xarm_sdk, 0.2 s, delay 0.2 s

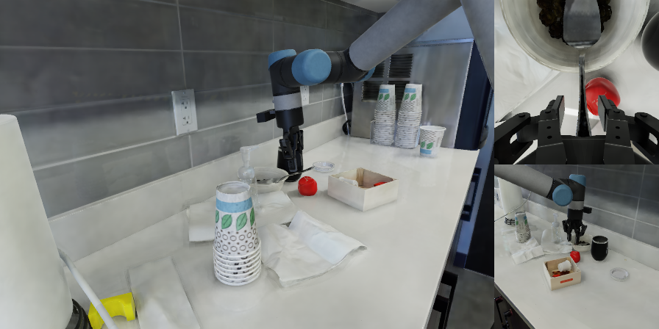R 630 -70 104, -13 -5 -99, 41 -91 -1, 36. Camera 80 529 368, 75 -58 -31, -62 -78 -4
arm.set_servo_cartesian([630.1, -69.8, 104.0, -179.7, 8.1, 24.1])
arm.set_gripper_position(361)

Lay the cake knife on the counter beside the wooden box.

arm.set_servo_cartesian([633.9, -70.3, 84.4, -179.9, 12.1, 25.1])
arm.set_gripper_position(359)
